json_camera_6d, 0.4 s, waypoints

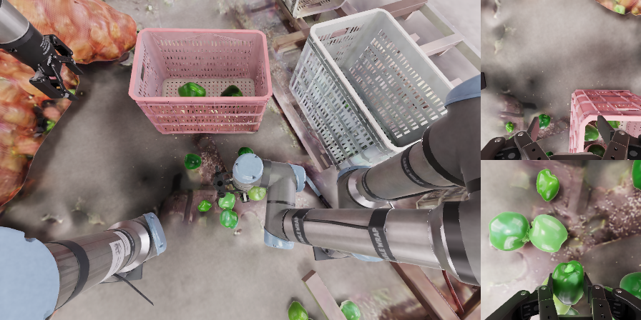R 0 112 796, -6 30 95, -20 -94 28, 42. L -456 -206 548, 1 31 95, -8 -95 31, 84. Camera 905, 6 -31 -95
{"right": {"position": [0.000, 0.112, 0.796], "rotation": [-0.978, 0.174, -0.119, -0.201, -0.938, 0.282], "gripper": 0.042}, "left": {"position": [-0.456, -0.206, 0.548], "rotation": [-0.997, 0.081, -0.019, -0.083, -0.948, 0.308], "gripper": 0.084}}

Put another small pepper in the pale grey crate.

{"right": {"position": [0.098, 0.028, 0.701], "rotation": [-0.985, 0.127, -0.118, -0.158, -0.938, 0.307], "gripper": 0.002}, "left": {"position": [-0.456, -0.205, 0.548], "rotation": [-0.997, 0.080, -0.019, -0.082, -0.948, 0.309], "gripper": 0.084}}
